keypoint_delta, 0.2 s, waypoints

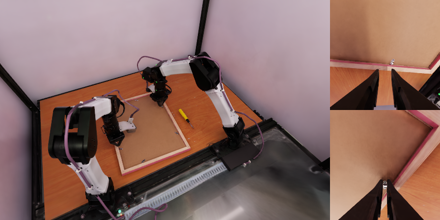R -27 757 694, 0 100 0, 70 0 71, 7. L -226 731 430, -1 100 -8, 52 -7 -85, 24. Camera 782, 0 76 65, 100 0 0

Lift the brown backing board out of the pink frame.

R501501497507500505496500495 L509494490498503509502498522
